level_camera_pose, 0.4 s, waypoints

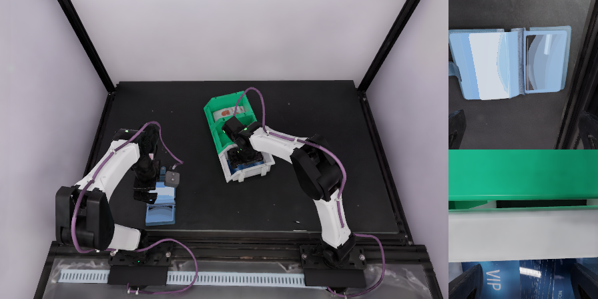R 53 935 506, -3 98 19, 96 -2 27, 66. L -255 856 362, 0 99 -15, 4 -15 -99, 86. Camera 970, -2 86 51, 100 2 0
R513734377497598519596498527066 L436714340500599485504485401086

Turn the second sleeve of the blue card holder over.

R513733377496598519596498527048 L436714340500599485504485401087
